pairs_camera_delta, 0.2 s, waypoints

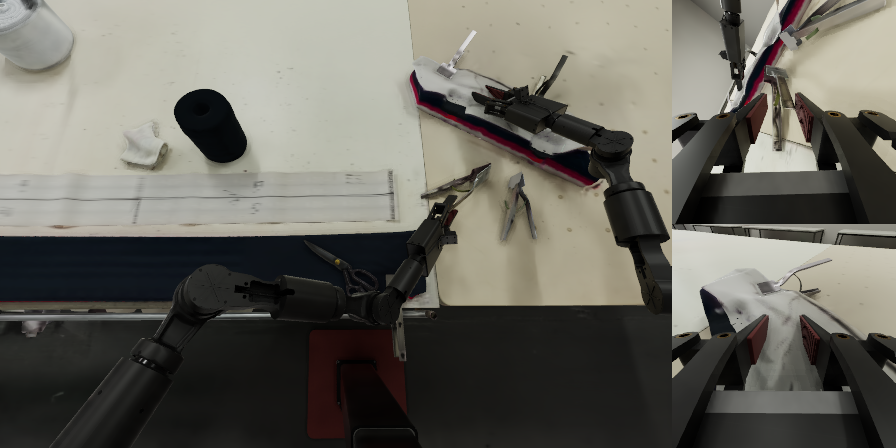R 438 -391 829, -45 -61 65, 87 -47 15, 39. L 307 -47 734, 58 -59 56, 27 79 55, 36. Camera 742, 2 -29 -96

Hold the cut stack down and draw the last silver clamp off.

R: position x=+0 y=+2 z=+3 rotation rx=-1.0 ry=+0.1 rz=+0.1 grip=+1 | L: position x=-1 y=+1 z=-2 rotation rx=+0.0 ry=+0.1 rz=+0.0 grip=+7
